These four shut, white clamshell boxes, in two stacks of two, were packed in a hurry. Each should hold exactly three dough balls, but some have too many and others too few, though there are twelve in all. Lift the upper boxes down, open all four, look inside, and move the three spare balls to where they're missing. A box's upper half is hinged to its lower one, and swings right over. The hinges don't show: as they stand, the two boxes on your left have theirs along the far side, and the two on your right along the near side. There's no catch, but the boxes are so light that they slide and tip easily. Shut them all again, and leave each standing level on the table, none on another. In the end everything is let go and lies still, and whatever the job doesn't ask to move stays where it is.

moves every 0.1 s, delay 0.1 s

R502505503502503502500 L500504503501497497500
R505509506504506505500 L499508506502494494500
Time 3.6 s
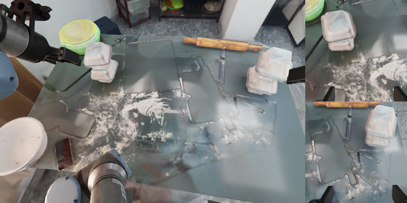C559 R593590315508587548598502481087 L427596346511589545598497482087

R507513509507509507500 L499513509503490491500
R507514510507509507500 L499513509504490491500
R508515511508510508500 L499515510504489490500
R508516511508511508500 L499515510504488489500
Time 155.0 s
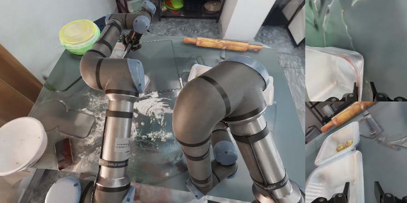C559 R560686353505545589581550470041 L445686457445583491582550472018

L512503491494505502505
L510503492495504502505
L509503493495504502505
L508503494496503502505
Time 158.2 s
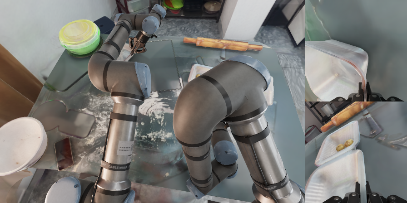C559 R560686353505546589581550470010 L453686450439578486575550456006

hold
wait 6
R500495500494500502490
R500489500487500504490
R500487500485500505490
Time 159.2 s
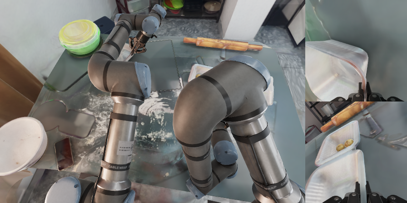C559 R560686353505547588581550469010 L453687451439578486575550456006

R501482500480500507490 L500493499507500496493
R501479499477500509490 L500485500513500492493
R502476500474500510490 L500477499520500489493
R502474501472500511490 L499470499524500486493
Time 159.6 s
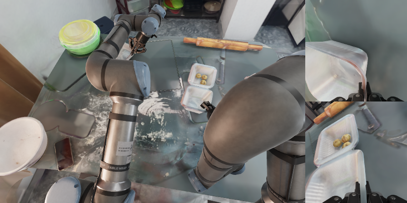C559 R560683354502560580579548462010 L454686450442581490576550458006

R503472502470500511490 L498466498527500485493
R504472503470501511490 L497465497527500485493
R504471504469501511490 L496466495528500485493
R505471506469501512490 L496466493528500485493
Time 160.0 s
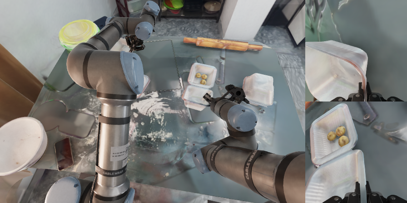C559 R560677355496578563574545450010 L453680450452587507582548469006

R505472508469501512490 L495466491528500485493
R506473509469501512490 L494467490528500484493
R506474511470500512490 L493468488529500484493
R506475512470500511490 L492468487529500484493
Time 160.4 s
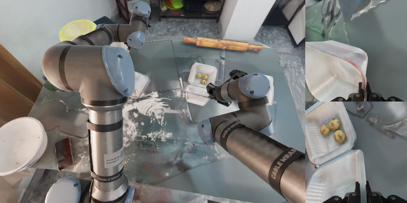C559 R561672357488590541570537439010 L452672449464589527588542479006

R507477514470500511490 L491470485529500485493
R507479515469500511490 L490470483529500485493
R507481515471501511490 L490473483527500486493
R507483515472501510490 L490475482525500486493
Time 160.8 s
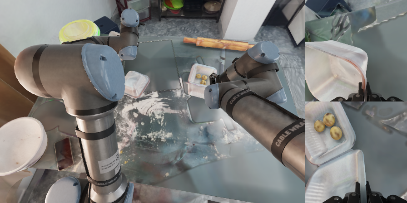C559 R563667361479596517567527431010 L450666445476584548593534488006

R506486513477501509490 L491479484522500488493
R506488514477501508490 L491481484521500488493
R506490514478500508490 L491482484521500489493
R506491513480500507490 L492484485519500490493
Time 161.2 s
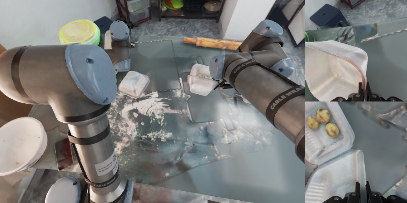C559 R564663364471596497565517426010 L448662442485576563597525494006

R506492514479500508490 L491485484519500490493
R506493515478500508490 L490486483520500489493
R506494514480501508490 L491488485518500490493
R506495515479501508490 L490488483519500490493
